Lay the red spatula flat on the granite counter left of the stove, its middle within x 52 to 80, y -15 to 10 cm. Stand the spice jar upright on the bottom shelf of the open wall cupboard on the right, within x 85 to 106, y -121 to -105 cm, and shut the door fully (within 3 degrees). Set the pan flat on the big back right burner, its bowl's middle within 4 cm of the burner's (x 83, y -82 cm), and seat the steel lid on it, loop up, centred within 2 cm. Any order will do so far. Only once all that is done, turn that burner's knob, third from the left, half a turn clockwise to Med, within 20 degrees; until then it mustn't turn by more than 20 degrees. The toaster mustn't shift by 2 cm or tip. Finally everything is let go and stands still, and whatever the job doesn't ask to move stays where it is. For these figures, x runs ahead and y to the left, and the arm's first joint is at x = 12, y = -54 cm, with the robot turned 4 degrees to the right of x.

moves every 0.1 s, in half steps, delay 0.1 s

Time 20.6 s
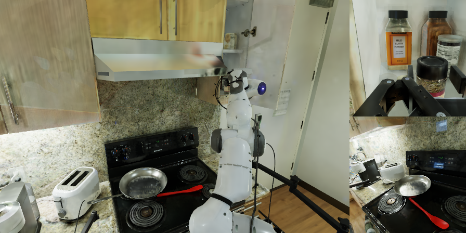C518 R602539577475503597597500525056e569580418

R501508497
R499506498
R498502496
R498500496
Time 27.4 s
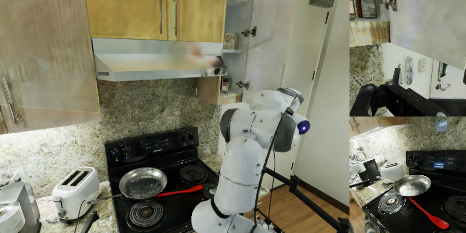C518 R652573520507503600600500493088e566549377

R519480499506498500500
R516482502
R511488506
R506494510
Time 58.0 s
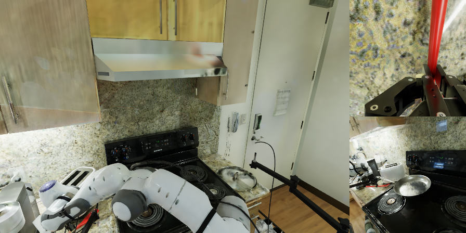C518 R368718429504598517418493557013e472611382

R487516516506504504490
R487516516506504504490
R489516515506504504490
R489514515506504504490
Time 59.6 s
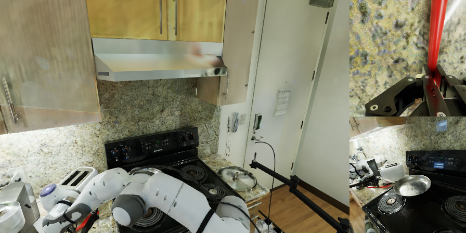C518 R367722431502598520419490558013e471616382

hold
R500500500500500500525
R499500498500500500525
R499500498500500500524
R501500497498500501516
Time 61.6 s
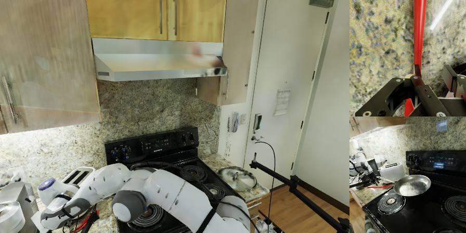C518 R364712432499598522420486558038e472610382

R525390483494498492500
R527394482494498492500
R528396484494496492500
R533398486494490490500
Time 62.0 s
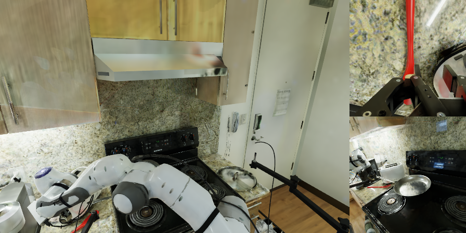C518 R364695433499597523420486559038e474601381

R537398489493486488500
R547400494494478485500
R555404497493470483500
R569414504493460479508
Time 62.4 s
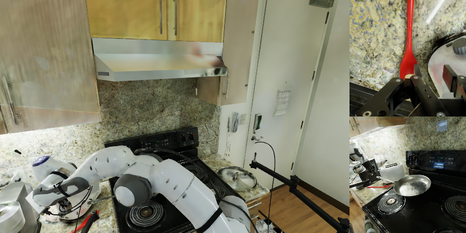C518 R366681434501597523416488552038e477593381

R579424508494454474508
R585440512493448473510
R589452515495446472500
R589466517497444471507
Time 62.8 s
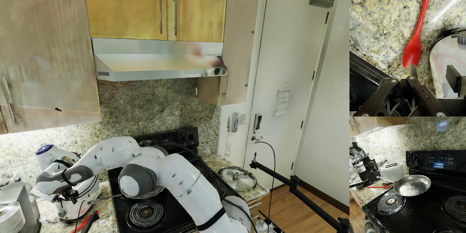C518 R373673437504598522407496536048e481586381

R589474517499444470500
R589480515499444470508
R589482515499442470500
R589482515497442471507
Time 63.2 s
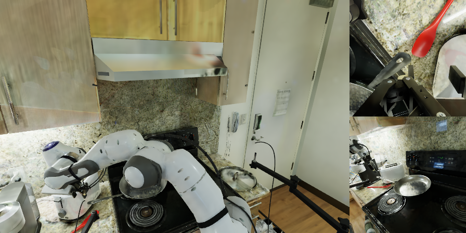C518 R384671442510597524401509507057e485580383

R587482518497442473505
R588480520497444473509
R585480521500442474500
R582482520498442475507
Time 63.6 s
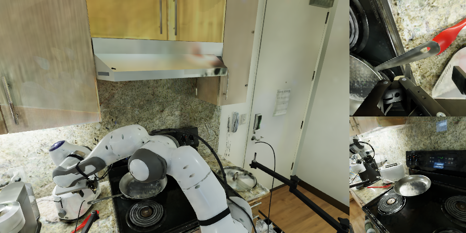C518 R393670445515595526403520485064e489575383

R579482519499442477500
R578484522499442477507
R578484522500442478500
R579482524499442477507
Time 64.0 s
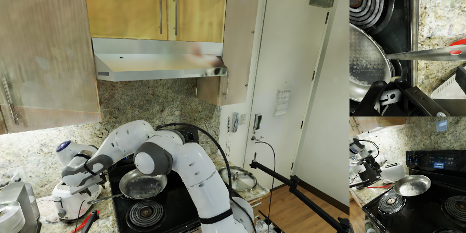C518 R402670449519594529413530460072e494570384

R578482522499442477500
R577482524499442477508
R576482523500440478500
R580492526500442478507
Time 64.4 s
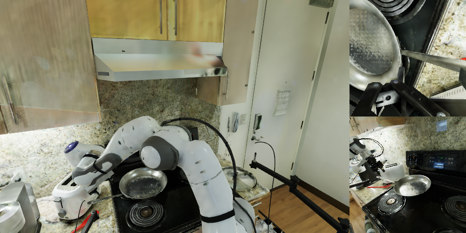C518 R412669454521592534430538439080e499566384

R585498528500442478500
R582512527501452480506
R575518523500462485500
R561520518500470489500
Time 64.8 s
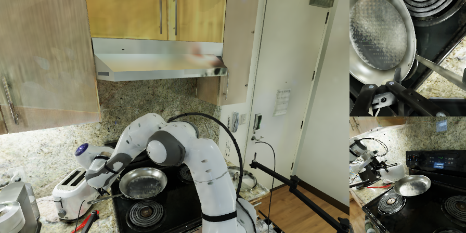C518 R422672458521590538451543424087e505562384

R543510510501480493500
R534506510502486495500
R527502508503490497500
R524502510503490497500
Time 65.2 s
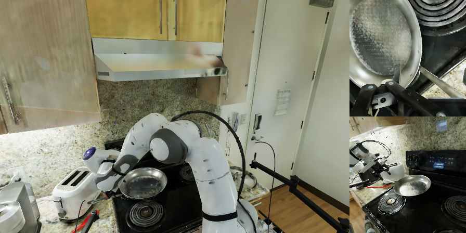C518 R428676460520590539458544421087e507560384

R522502512502492499500
R521500515502492499500
R521500515502492499500
R519500514503492497500
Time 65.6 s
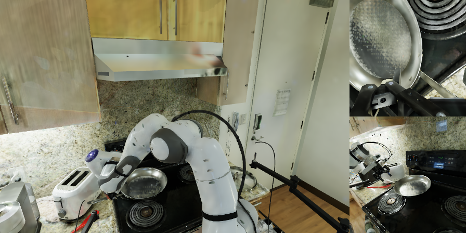C518 R430679460520590539459544420087e507560385

R519500514503494497500
R513496512503494497500
R509492511502494499500
R506490510502494499500
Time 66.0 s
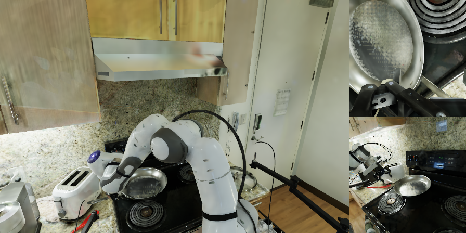C518 R432681461520590539460544420087e508560385

R506488510502494499500
R506488508504494498500
R506488508504494498500
R505488507
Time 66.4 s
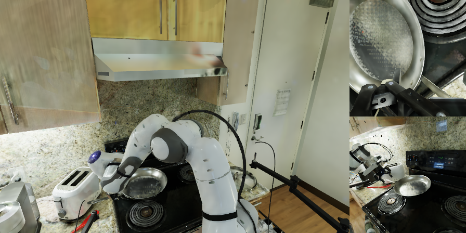C518 R432681461520590540460544420087e508560385

R504490505
R503492503
R503496501
hold
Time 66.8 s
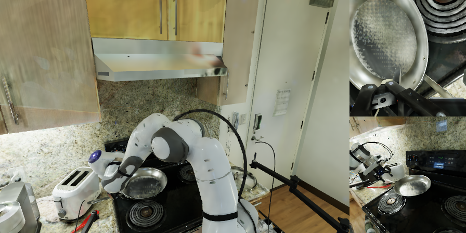C518 R433679462519589541462545419087e508560385

hold
hold
hold
hold
R500514504502500499488
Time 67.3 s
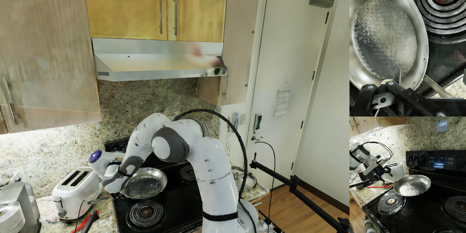C518 R433679462519589541462546419087e509559385

R502526510502500499488
R506548515506502498470
R506566519507502497479
R504584524507504497464
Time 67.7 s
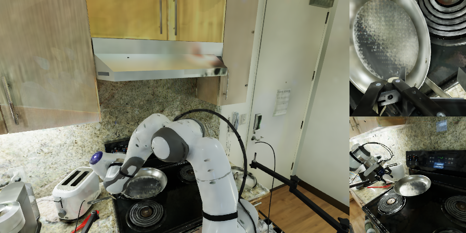C518 R435682464520588543464548420066e508561386

R503592527507504497472
R501590530508506499477
R499584535506506500486
R494576539506506500495
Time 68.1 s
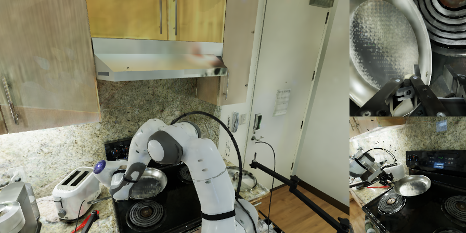C518 R438693466521587545465550420036e505564389

R493570542505504502500
R487556538505504502500
R487546531505504502500
R485536526505506502500
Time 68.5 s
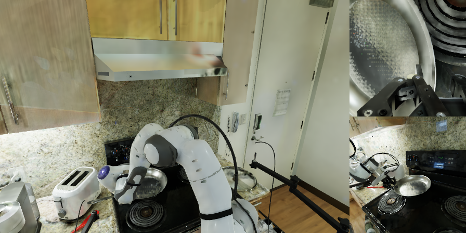C518 R440701470522586545466550421034e502569392

R483530522503506503500
R484522519503504501466
R483518516503504501466
R484514513503504501469
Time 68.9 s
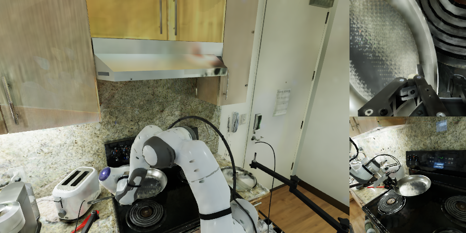C518 R440704471522586545465550421026e501571394

R484512513503504501478
R485512511503504501487
R487518505503504501492
R490522502500504500494
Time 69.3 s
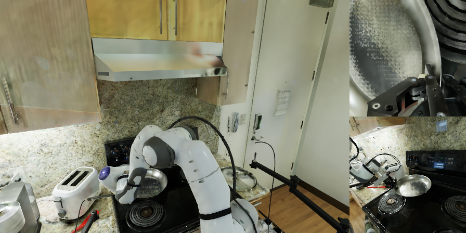C518 R439703473521586547465551421006e501571394

R491524499500504500494
R493522499500504500494
R493522499
R493522499
R493522499
R493522499
R495510498502504499494
R498496494506504498494
R504482494507504497494
R510466492509504496494
R522452491511504495494
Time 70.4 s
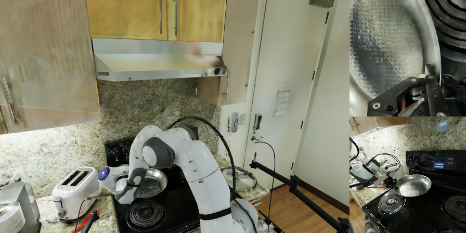C518 R439703473522585548466552422006e500571394

R535438490511506495495
R537444489509504496495
R534446493509504496495
R525446498509504496495
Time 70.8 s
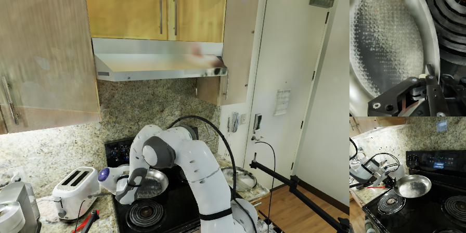C518 R441701472523584548466554423005e501570392

R518446501510504498495
R515446505510504498495
R513446505510504498495
R511448506510504498495
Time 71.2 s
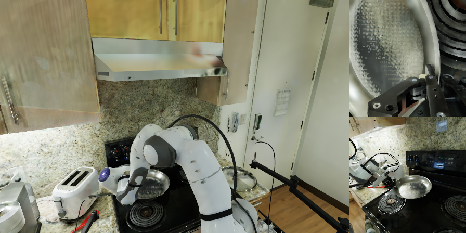C518 R442701471523584548465554423005e502568391

R508450510509502496495
R504458509507500497495
R501472508
R500490504
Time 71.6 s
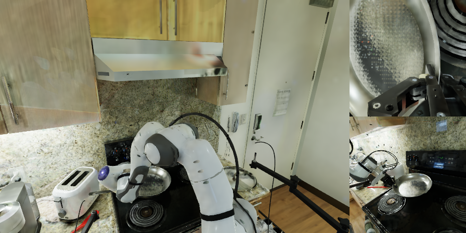C518 R444695472524582551465557426005e503566389

R499504503
R499512503
R498512501
R495510504
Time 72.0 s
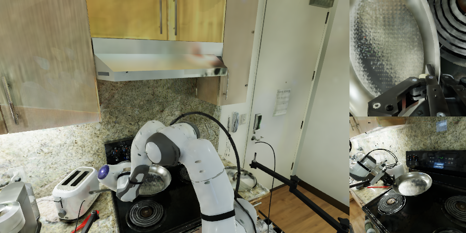C518 R444694472525582552465557426005e504565389

R493510505
R493508505
R493506505
R492504506
